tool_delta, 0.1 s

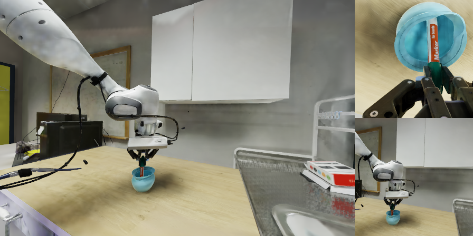R -157 218 530, -14 93 33, -95 -3 -33, 21. Camera 325, 0 1 100, 100 -3 0

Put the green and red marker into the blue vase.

R500493505502499499527
